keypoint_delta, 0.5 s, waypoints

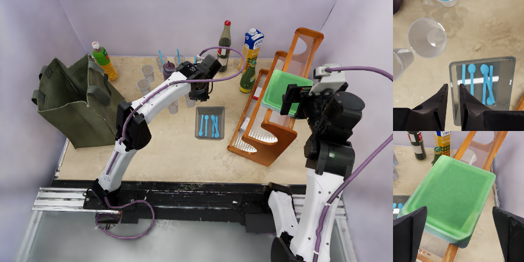R 311 522 391, 5 24 97, 100 -9 -3, 90. L 11 754 553, 4 86 51, 100 1 -10, 15. Camera 890, 0 89 46, 100 0 0

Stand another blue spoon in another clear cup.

R500500500500499500500499500 L518546480483517468493515468
